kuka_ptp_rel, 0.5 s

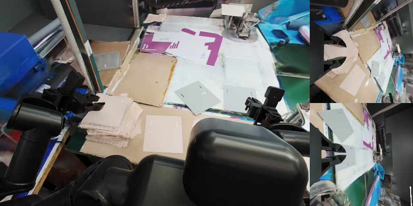R joints -16 -2 -5 -139 -18 88 -12, 546 -234 158, 89 0 -46, -2 -100 -4, 8. L joints 33 51 63 -136 28 65 -59, 362 448 189, 65 -34 -69, -54 -84 -9, 36. Camera -64 100 802, 61 13 -78, 21 -98 0

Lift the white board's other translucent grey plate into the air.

R: PTP_REL {A1 -8.86, A2 0.57, A3 -0.83, A4 16.13, A5 -14.20, A6 -1.54, A7 -18.88}
R: GRIP(0.0)
L: PTP_REL {A1 5.57, A2 3.56, A3 0.64, A4 2.26, A5 -4.17, A6 -7.08, A7 -4.79}
L: GRIP(36.1)
